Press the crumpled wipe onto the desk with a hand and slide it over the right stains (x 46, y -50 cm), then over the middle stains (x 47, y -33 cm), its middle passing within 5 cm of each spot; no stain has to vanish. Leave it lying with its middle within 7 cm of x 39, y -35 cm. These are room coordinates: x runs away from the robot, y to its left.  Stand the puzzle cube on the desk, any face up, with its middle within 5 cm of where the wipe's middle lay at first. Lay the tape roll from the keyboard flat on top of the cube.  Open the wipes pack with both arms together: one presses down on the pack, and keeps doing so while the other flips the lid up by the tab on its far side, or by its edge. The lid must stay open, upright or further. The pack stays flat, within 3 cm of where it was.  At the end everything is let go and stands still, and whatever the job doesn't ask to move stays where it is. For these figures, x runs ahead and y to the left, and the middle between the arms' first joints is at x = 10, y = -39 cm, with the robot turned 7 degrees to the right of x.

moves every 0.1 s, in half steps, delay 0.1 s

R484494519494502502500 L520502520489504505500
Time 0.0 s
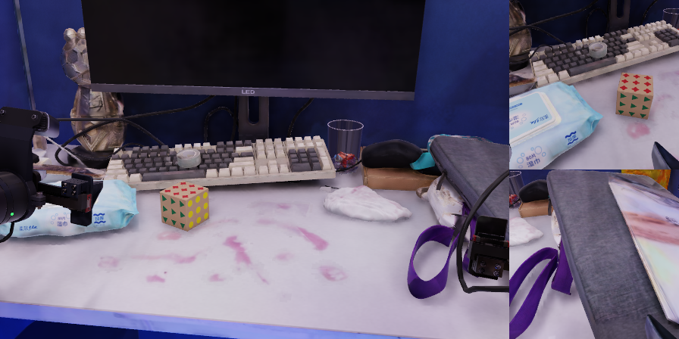C522 R578574374523529593596507474088 L440570410533520592594503465088

R468490537490502503500 L541504539480510509500
R451466571489508505486 L570496568473516513500
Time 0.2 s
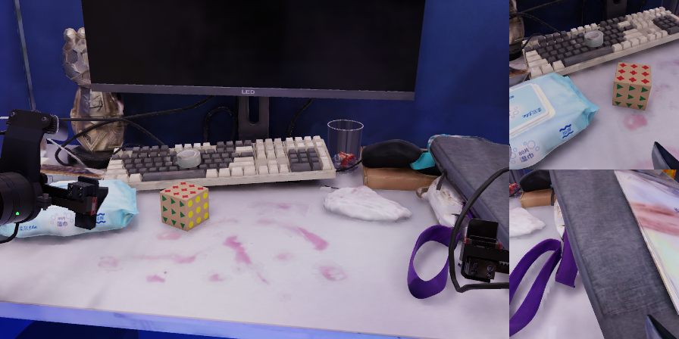C522 R575576376521536591597506475088 L443573411535529589593503463088

R438452595487514507486 L589496588465520516500
R432454611486516508481 L595514595460522519500
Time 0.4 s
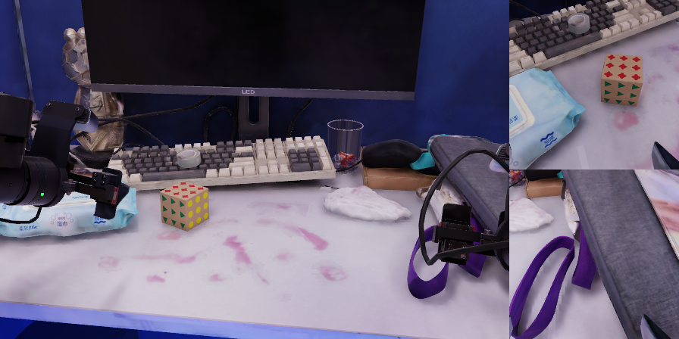C522 R569575383522543588597504474079 L450574418537543582590504457088

R435468614482518511488 L594530589456522520500
R438486618478516510483 L572534562463518516500
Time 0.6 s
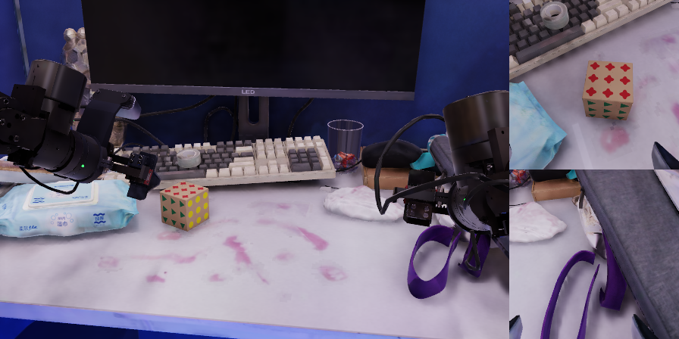C522 R562571394524550583595504470067 L459576428539556573587503451088

R444502618473516509488 L549532537472514512500
R453516620473514509483 L523518515485508506500
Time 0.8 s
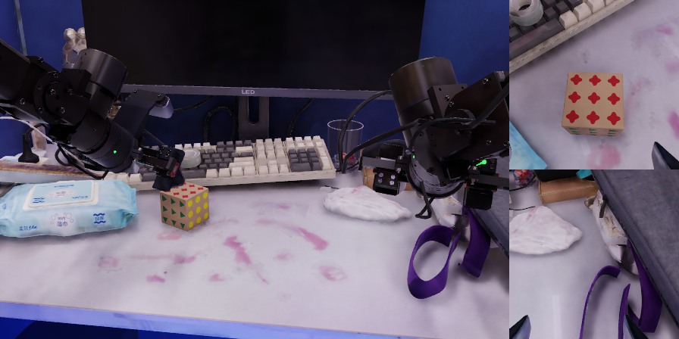C522 R556570406525557578594504466057 L466579434540566563584501446088

R459524620472514510488 L509506502494504502500
R466534621472512510484 L504498499
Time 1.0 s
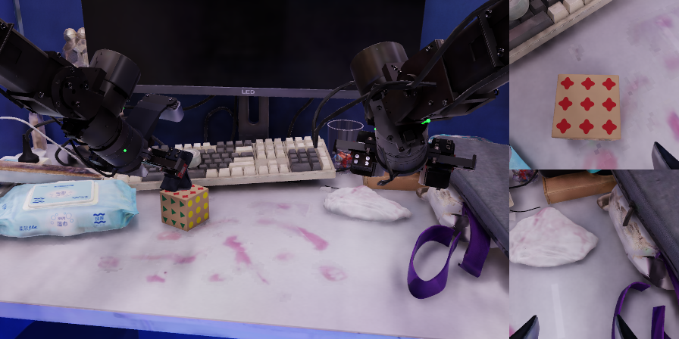C522 R551572419527565571592503462046 L467581435540570560583500445088

R472540619472510510489 L504496501
R476542612471510508485 L504496501
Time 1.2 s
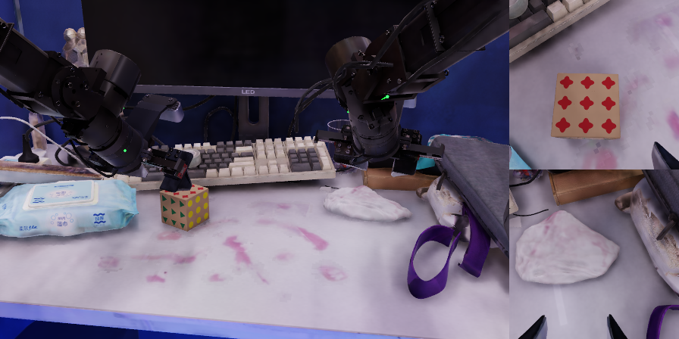C522 R547576432527572564591502459036 L467581435540570560583500444088

R478540603471508508490 L502496499
R485530570479506506492 L502498499
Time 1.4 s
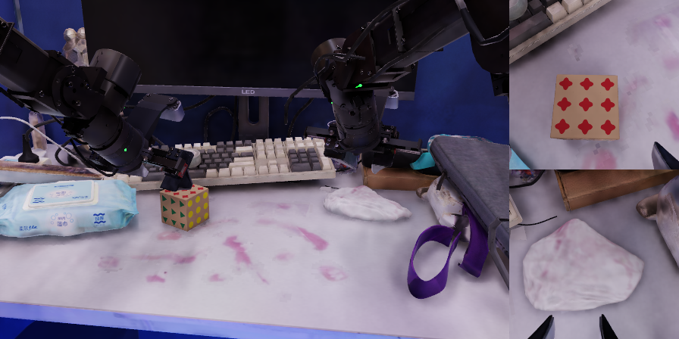C522 R545580444527578557590501456027 L468581435540570559583500444088

R492520539485504504500
R496504516492504502500
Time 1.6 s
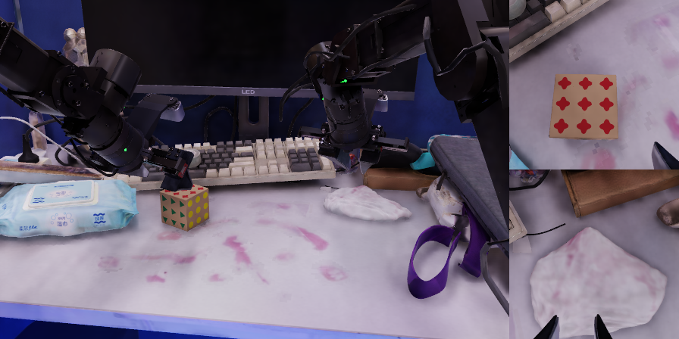C522 R543583451526582551589500454022 L468581435540570559583500444088

hold
R501496498
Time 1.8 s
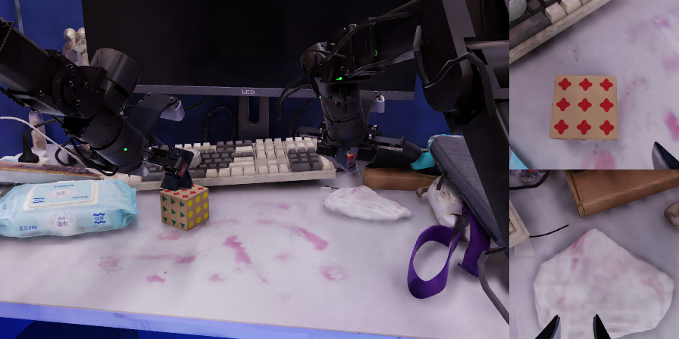C522 R543584452526583549589499454021 L468581435540570559583500444088

R500496500
R500496500
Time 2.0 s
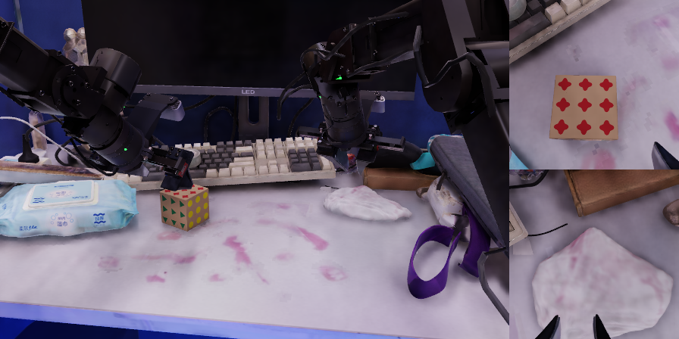C522 R543584452526583548589499453021 L468581435540570559583500444088

R500496500
hold
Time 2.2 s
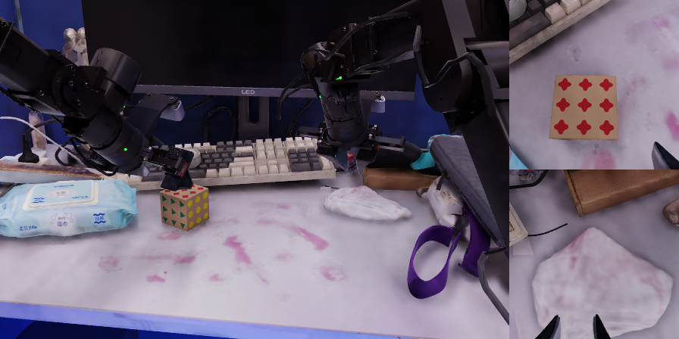C522 R543584452526583548588499453021 L468581435540570559583500444088

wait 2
R519512509499506498507 L507514511
R538528519499512498507 L514528523
R561550527499520498516 L518538530
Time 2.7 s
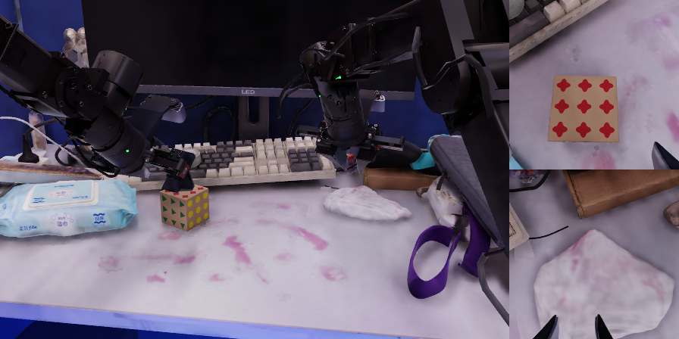C522 R544585453527583548588499452025 L469583436540571559583500444088

R577560533499526498513 L521536532504502499500
R559552528502522499511 L518534528
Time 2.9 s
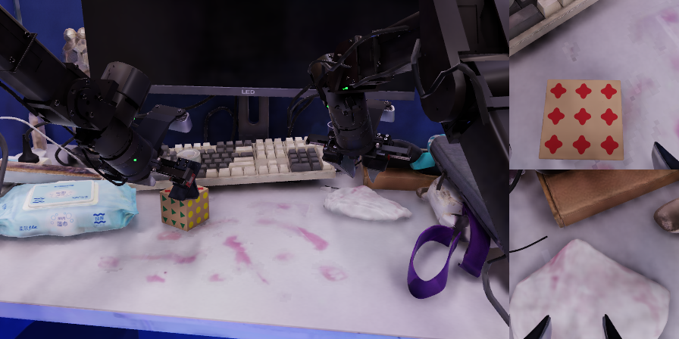C522 R550590455531584545584498446036 L470587438540571558583500444088

R538544517502514499506 L516532523
R515536510504506499500 L513530519
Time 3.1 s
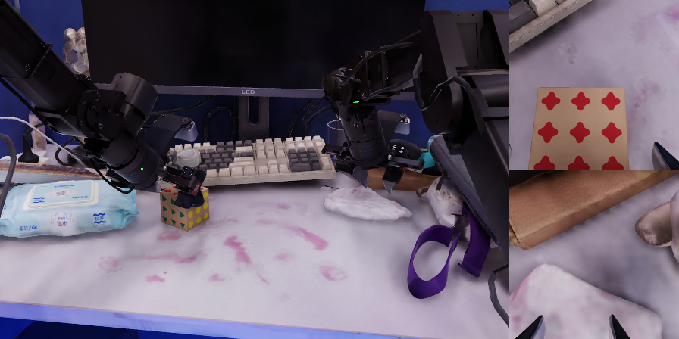C522 R556595457534584543580498440042 L472591440540571558582500443088

R508532508 L511528518
R507538504 L506514513501500498460
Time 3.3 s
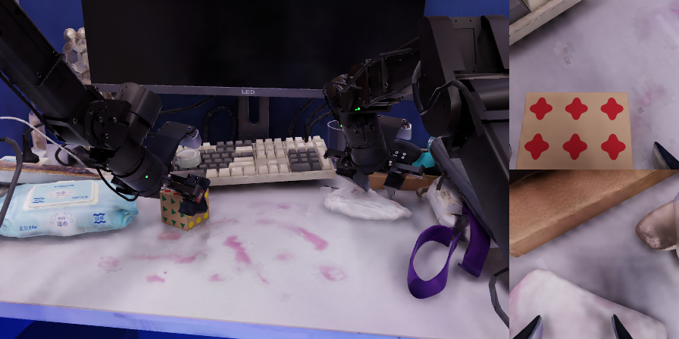C522 R557597459535583544579499439044 L473595442540571558582500443088

R502548499 L504502507501500498460
R498544492 L502496506502500499473
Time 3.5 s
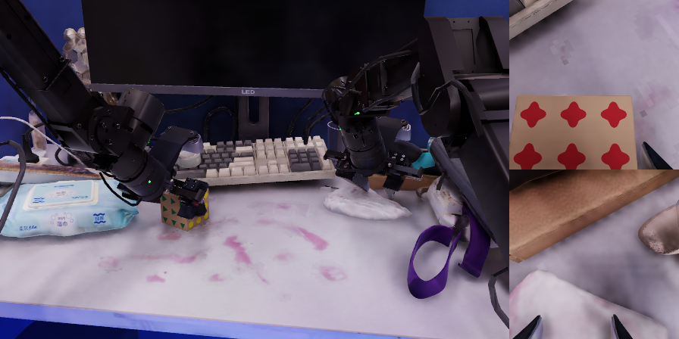C522 R557598459536581546579499439044 L473596443541571558582500443065

R496538486493500504500 L499500502502498499491
R483536461493498504500 L499500502502498499491
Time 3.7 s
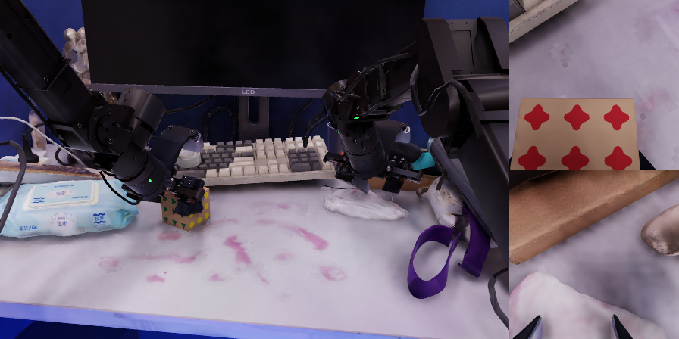C522 R557599460537580547579500438044 L474596443541571558582500443057

R471536435491498504500 L499502502502498499491
R458536405486496502500 L499476502
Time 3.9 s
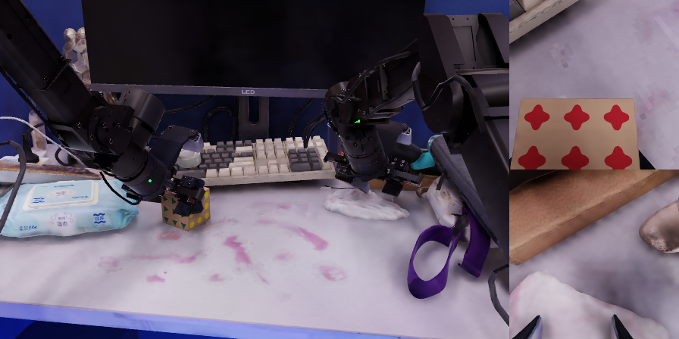C522 R557599458537579549578502437044 L474596443541570558582500443057

R447534392485496504500 L499450502502500499490
R440534390486496508500 L492424517502502499490
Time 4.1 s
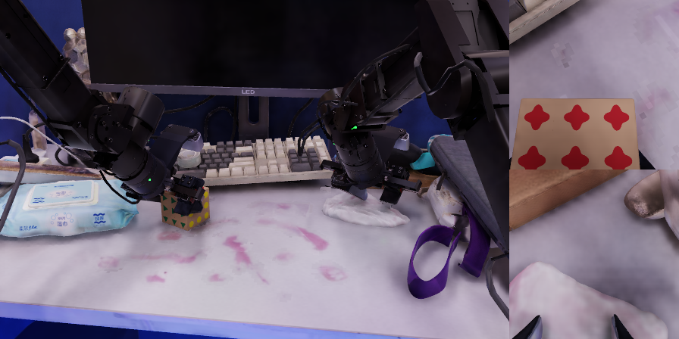C522 R554599451538579548578500438044 L473594443541571558582500443057

R440532392487498507500 L485412531
R442532391487498507500 L469426556498504501490
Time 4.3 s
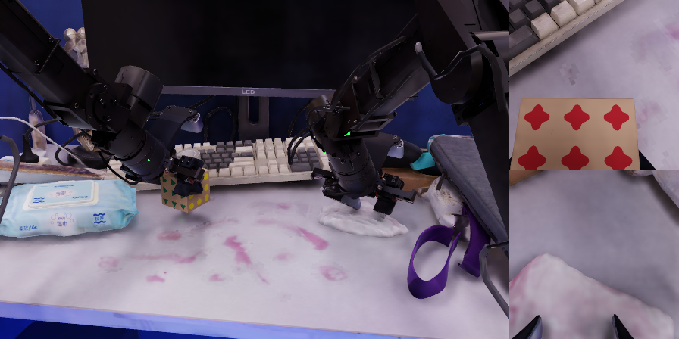C522 R549600442538579548578500438044 L473586445541569559582500442057

R442530389487498507500 L460442575498506501490
R440530390487498507500 L464468566499506502490
